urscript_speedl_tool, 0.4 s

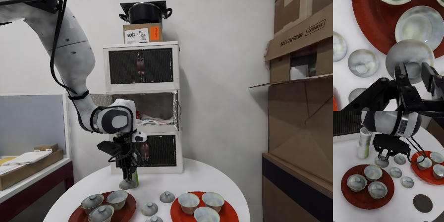R -183 327 612, -1 100 2, -75 -3 66, 26. Camera 459, 0 6 100, 100 4 0

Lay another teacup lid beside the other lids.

speedl(in_tool([-0.111, -0.004, 0.001, -0.01, 0.01, -0.01]), a=5)
rq_move(255)
